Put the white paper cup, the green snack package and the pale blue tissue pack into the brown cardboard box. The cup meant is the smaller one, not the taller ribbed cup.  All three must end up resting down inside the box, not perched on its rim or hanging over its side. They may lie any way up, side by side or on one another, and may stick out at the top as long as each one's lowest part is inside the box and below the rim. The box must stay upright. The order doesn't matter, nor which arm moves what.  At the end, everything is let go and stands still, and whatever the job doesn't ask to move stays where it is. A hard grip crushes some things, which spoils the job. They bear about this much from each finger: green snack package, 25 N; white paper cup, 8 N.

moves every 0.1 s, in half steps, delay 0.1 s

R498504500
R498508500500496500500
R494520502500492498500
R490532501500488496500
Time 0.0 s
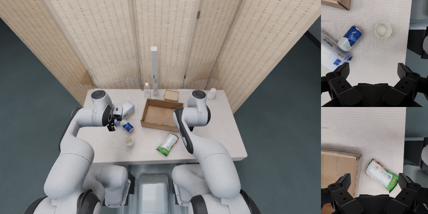C557 R550723358501600499501499400085e551639241 L423723358499600500502500400085e425639240

R486550503498482494500
R484564503496478492500
R482580505495474490500
R482590507495470490500
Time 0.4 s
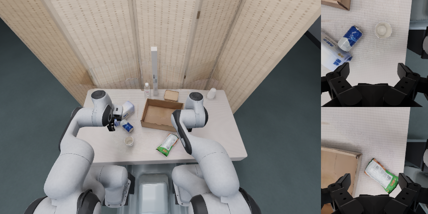C557 R547729359503600499509499400085e551638243 L423723358499600500502500400085e425639240

R479598509495466488500
R479600509493464488500
R478602507493464488500
R478602507493464488500
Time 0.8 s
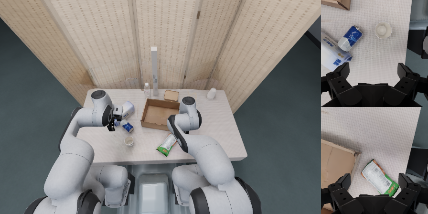C557 R543741360507600499524497403085e551635250 L423723358499600500502500400085e425639240

R477598509491462487500
R477596509491462487500
R473590509491460485500
R471588510489458485500
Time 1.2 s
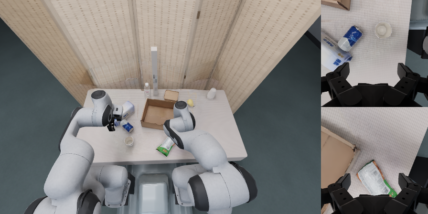C557 R540752361512599498538493408085e550633259 L423723358499600500502500400085e425639240

R469582508489456487500
R467578510487454487500
R467572512487456487500
R469564514487460489500
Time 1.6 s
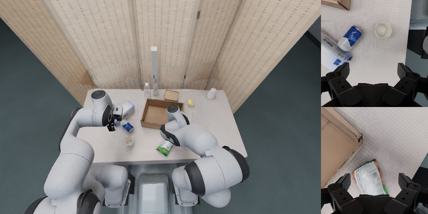C557 R535763361520598497555486418085e548631271 L423723358499600500502500400085e425639240

R477548515488470491500
R481542515490476493500
R487538515492480494500
R487534513494482496500
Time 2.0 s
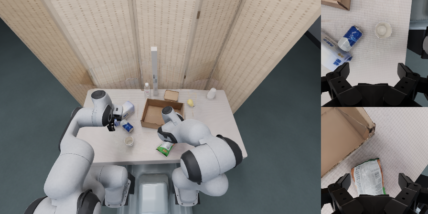C557 R532770362524597495565480427085e546631281 L423723358499600500502500400085e425639240

R489528509494486496500
R492526508496488498500
R494526508496488498500
R494528508496488498500
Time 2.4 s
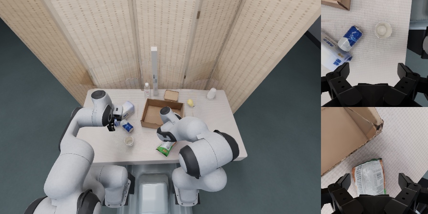C557 R531773362526596494569478431085e545631286 L423723358499600500502500400085e425639240

R496524508496490498500
R496524508498492498500
R496524508498494498500
R498520506498494498500
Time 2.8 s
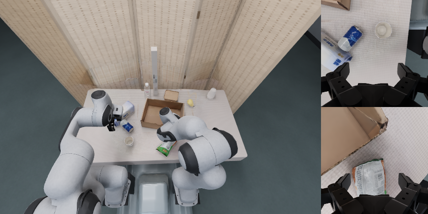C557 R530775363526596494570477433085e544631288 L423723358499600500502500400085e425639240

R498518506
R498514506
R498512506
R498510506
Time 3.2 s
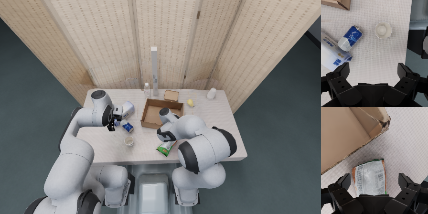C557 R530776363526596494571477433085e544632290 L423723358499600500502500400085e425639240

R498510506
R498510504
R498508504
R500506502
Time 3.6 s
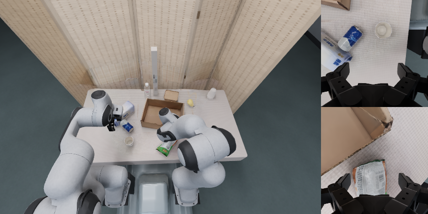C557 R530777363527596494572476435085e544632291 L423723358499600500502500400085e425639240

hold
hold
hold
hold
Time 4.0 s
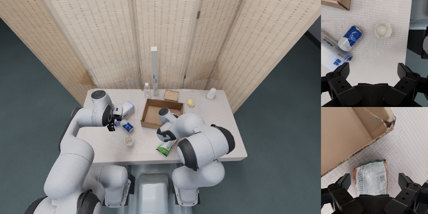C557 R530778363527596494572476435085e544632292 L423723358499600500502500400085e425639240

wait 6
R500500500
R498504500
R494518500500498500500
R492532500500496500500
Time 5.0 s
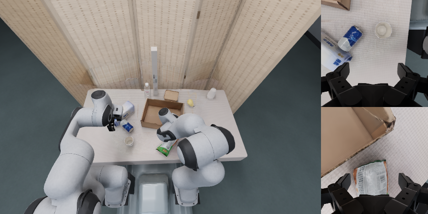C557 R530778364527596495572476435085e543632293 L423723358499600500502500400085e425639240

R490548497
R490562493
R492568492
R496568494
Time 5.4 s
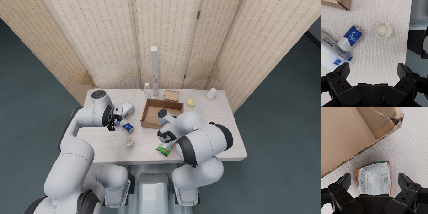C557 R528783364528596497573476436085e543633297 L423723358499600500502500400085e425639240

R500560496
R504554502
R508542504
R510536507
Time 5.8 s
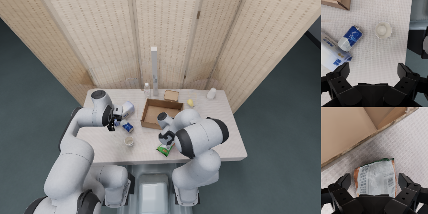C557 R528790362528596496573476436085e542635304 L423723358499600500502500400085e425639240

R514526505
R516522503
R520516503
R520514501
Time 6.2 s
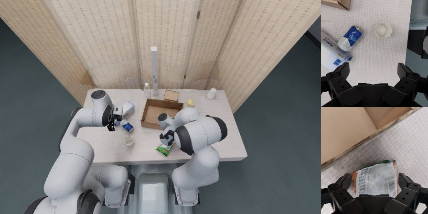C557 R529792362528596495573476436085e542636307 L423723358499600500502500400085e425639240

R520514499
R518516497500500502500
R514518495500500504500
R513520491502500506500
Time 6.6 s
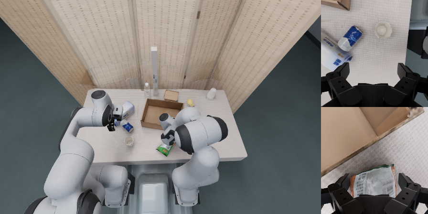C557 R531792363528596496573476436085e543637308 L423723358499600500502500400085e425639240

R513520489502500506500
R513518489504502508500
R511518489504502508500
R511516489503502510500
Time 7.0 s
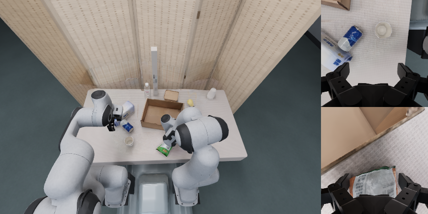C557 R532794363525597499574480436085e543637308 L423723358499600500502500400085e425639240

R511516489504500508500
R513516489504500508500
R513516489504500508500
R513516489504502508500
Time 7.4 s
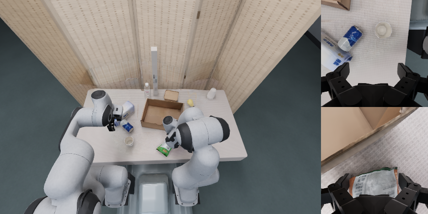C557 R533795363520598503575486436085e545637308 L423723358499600500502500400085e425639240

R511516489504502508500
R511516489504502508500
R509518490504502508500
R509518490502502508500
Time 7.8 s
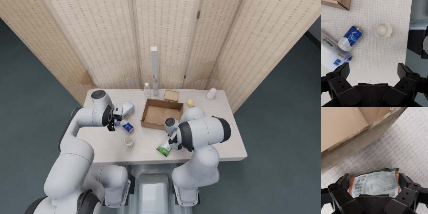C557 R533795362517598506576491436085e545637309 L423723358499600500502500400085e425639240

R509520490500502506500
R509520490500502506500
R509520490
R507518490
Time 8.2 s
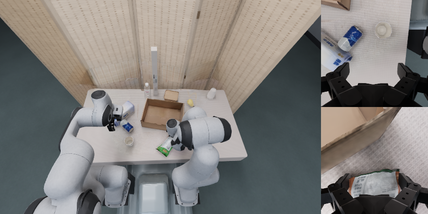C557 R533796362514599508576495436085e546637310 L423723358499600500502500400085e425639240

R507518490
R507518490
R507516490
R507516490
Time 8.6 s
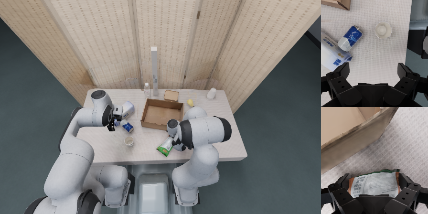C557 R534796362513599509576496435085e546638311 L423723358499600500502500400085e425639240

R505514490
R502512492
R500510494
R498506496
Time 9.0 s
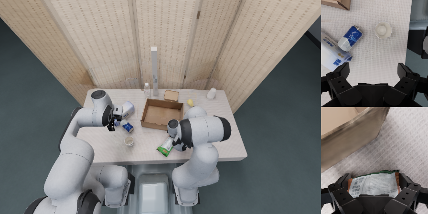C557 R534798361513599507576495435085e547638312 L423723358499600500502500400085e425639240

hold
hold
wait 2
R498498502500498500494
R498498502500498500494
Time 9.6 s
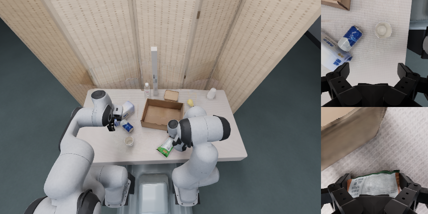C557 R534798361513599507576494435085e546638312 L423723358499600500502500400085e425639240

R498498502500498500495
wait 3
R502496498
R502494498
R502480498
R502466498
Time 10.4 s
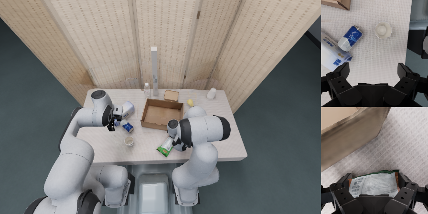C557 R534798361513599507576495435080e546638312 L423723358499600500502500400085e425639240

R502440498
R502416498
R504388498
R512364501510500499500
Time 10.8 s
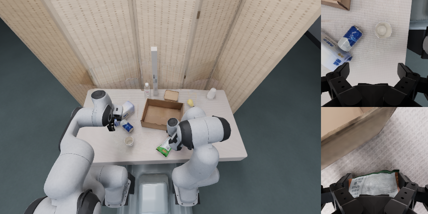C557 R532795361512599502576492436080e546636306 L423723358499600500502500400085e425639240

R516352501512500499500
R514348497512500499500
R508352492510500501500
R505356490508500502500
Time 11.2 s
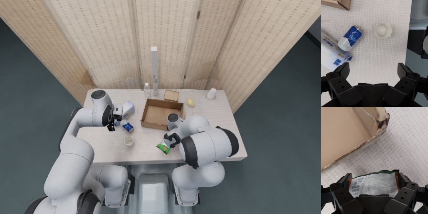C557 R534779362515599504576491435080e547632287 L423723358499600500502500400085e425639240

R503370490508500504500
R503380490508500504500
R501404490508500506500
R498422492506500506500
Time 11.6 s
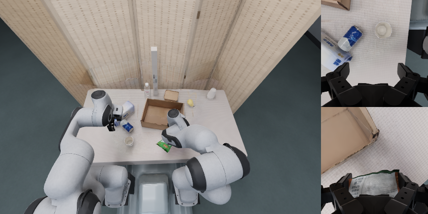C557 R535766362516599505575491435080e550631272 L423723358499600500502500400085e425639240

R496444494506498508500
R496460494504498508500
R496468494504500508500
R496472494504500508500
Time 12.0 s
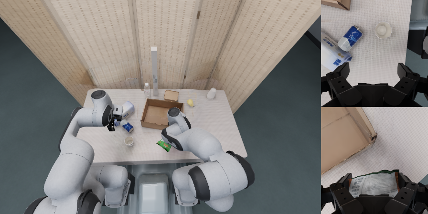C557 R535761362516599506576491435080e551631266 L423723358499600500502500400085e425639240

R494470494504500508500
R494470494504500508500
R496470496506500506500
R498472498506500504500
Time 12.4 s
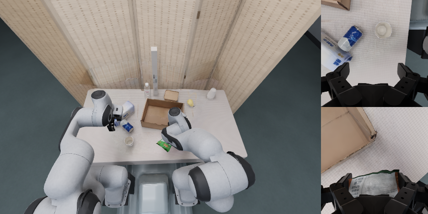C557 R534760361514599505576492435080e552632264 L423723358499600500502500400085e425639240

R498480500506500502500
R500488498
R500496498
hold
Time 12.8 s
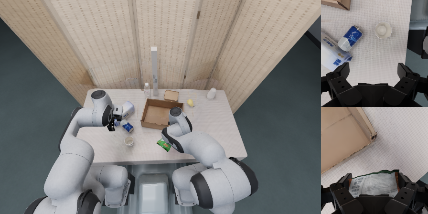C557 R534757361513599507576495435080e553632260 L423723358499600500502500400085e425639240

hold
R500504504
R498502506
R498502506
R498502506
R498502506
R498502506
R498502506
R495502510500502500500
R495502514500506500500
R489504523498514500500
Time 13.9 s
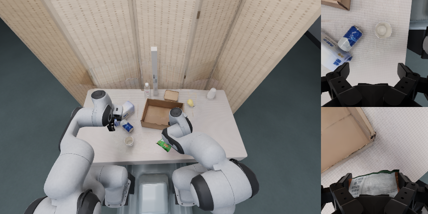C557 R534757361513599508576495435079e553632260 L423723358499600500502500400085e425639240

R484506533498522502500
R477508547496532500500
R473510559494540500500
R468510570494548500500
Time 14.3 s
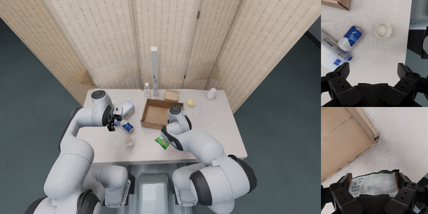C557 R532757364511599507570497428079e552632264 L423723358499600500502500400085e425639240

R466512576492552500500
R467512582490556497500
R467514582490558497500
R465512584490558495500
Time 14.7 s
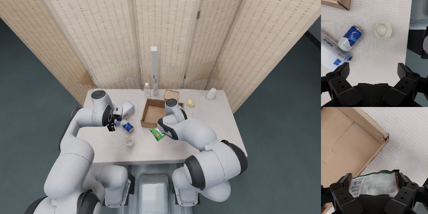C557 R526757376511599501547496412079e547631279 L423723358499600500502500400085e425639240

R465512584492558496500
R463510584492558496500
R463510582492558496500
R468512578492556496500
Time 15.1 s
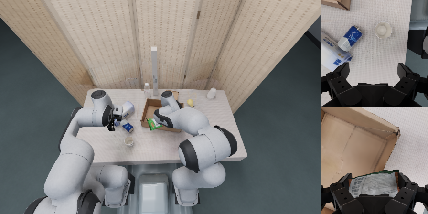C557 R520758387512599495522493403079e544633293 L423723358499600500502500400085e425639240

R470516572492552496500
R474524563494544496500
R479532553494538496500
R484546537494528496500
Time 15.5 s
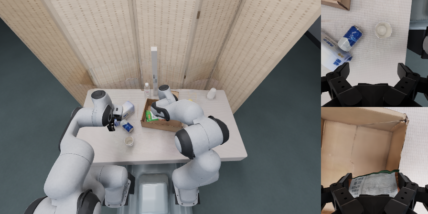C557 R516761396512599491500491400079e542636305 L423723358499600500502500400085e425639240

R489556525496520496500
R493570516496514496500
R495578510498510498500
R497588510502506498500
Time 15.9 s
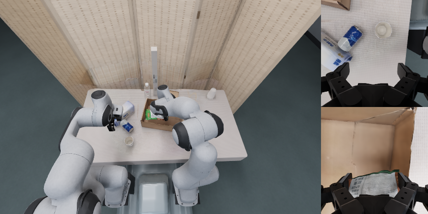C557 R515770398511598487493487401079e540640314 L423723358499600500502500400085e425639240

R501592510502504496500
R503592510502504496500
R508582508504504494500
R509560511504502494500
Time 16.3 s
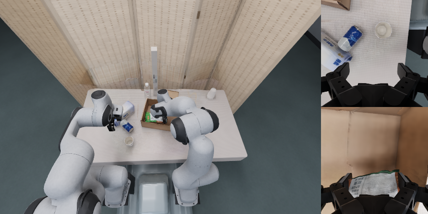C557 R514781398510598485492486401079e539644320 L423723358499600500502500400085e425639240

R511548513504502494500
R511538515506500492500
R509532517506500492500
R509524515506500492500
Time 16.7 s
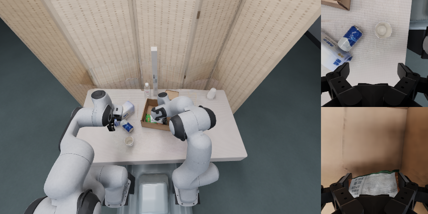C557 R514790397510598485491486401079e538647325 L423723358499600500502500400085e425639240

R507522514504500494500
R507520514504500494500
R507520514504500492500
R507518514506500492500
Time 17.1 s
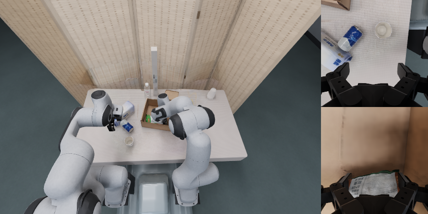C557 R514793397510598485491486401079e538649327 L423723358499600500502500400085e425639240

R507518514506500492500
R507518514506500494500
R507516512504500494500
R507514512504502494500
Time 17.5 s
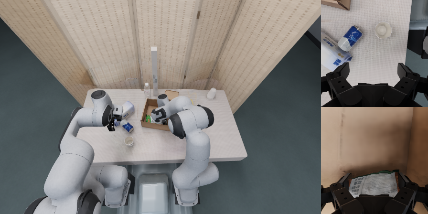C557 R514795397510598485491486401079e537650328 L423723358499600500502500400085e425639240

R507510514504500494500
R507506514506500494500
R507504514506500494500
R507502512506500494500
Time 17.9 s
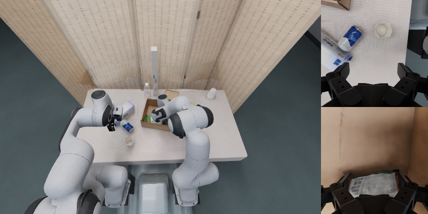C557 R514796398510598485491486401079e537650329 L423723358499600500502500400085e425639240

R507502512504500494500
R505502510504500494500
R504504506
R502502504
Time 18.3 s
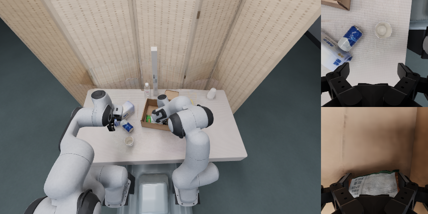C557 R515796399512598487491488401079e537650329 L423723358499600500502500400085e425639240

hold
hold
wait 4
R500500498500500500506
R500500498500500500506
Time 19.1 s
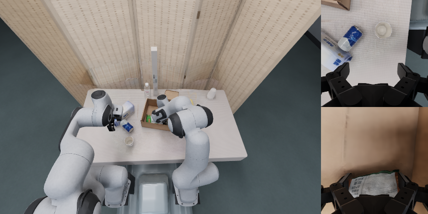C557 R515796399512598488491489401080e537651330 L423723358499600500502500400085e425639240

R500500498500500500505
hold
R500498498496500500500 L500502504
R500496498492502502500 L498504508500496500500
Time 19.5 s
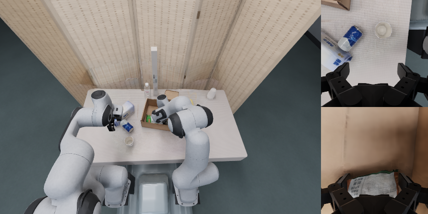C557 R515796399512598488491489401085e537651330 L423723358499600500502500400085e425639240

R500494500480502501500 L497510518500492500500
R500490500468502502500 L494516530500488500500
R496488504462504506500 L491526546500482500500
R490488507457504512500 L489536559498478498500
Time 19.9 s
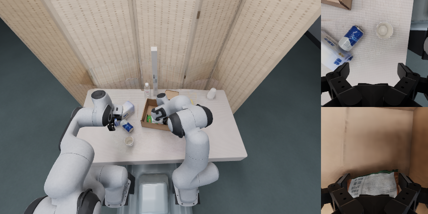C557 R517794399516597480489482402085e537652331 L423724359499600501505501400085e425638241

R487482511465502514500 L486544575496472498500
R485476513475502515500 L483548587496468498500
R481458511487500515500 L485550597496466498500
R480442505495500516500 L486552601496464498500
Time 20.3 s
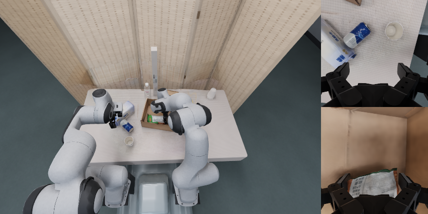C557 R518791401515593468488469406085e538655334 L420729367499600501517501401085e425635250

R480420497503500516500 L488554604494464496500
R483400489509500517500 L488554604494462496500
R487384481511500517500 L488554604496462496500
R492378471511498517500 L486554603496462496500
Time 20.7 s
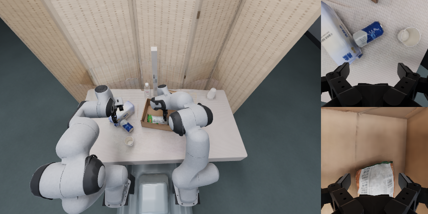C557 R516781406512595473488474404085e539651330 L418737381499600500536500407085e425631269

R494388466507498514500 L488554604496464496500
R496400464505498514500 L488554604498464496500
R496426464499498512500 L488554606498462496500
R496448466497498512500 L488554606498462496500
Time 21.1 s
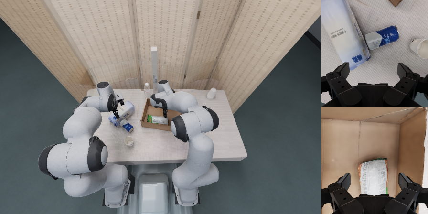C557 R516768406511597479489480403085e540645322 L416743391500600499549499413085e424631283

R494470468495498512500 L488554602498464496500
R494484470493498512500 L489550596498466496500
R494492470493498512500 L492540578498474496500
R494492472493498512500 L494534568498478496500
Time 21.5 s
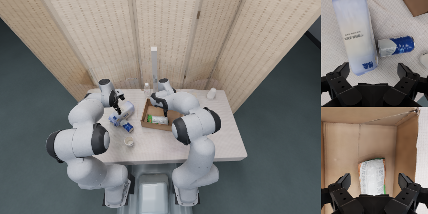C557 R516764405511597480489481402085e541642319 L413750404501600498564498423085e422634298

R492492471493498512500 L497528560500480496500
R491490473493498512500 L497524554500482496500
R495490478496498508500 L497520546500484496500
R497490484 L498518540500486498500
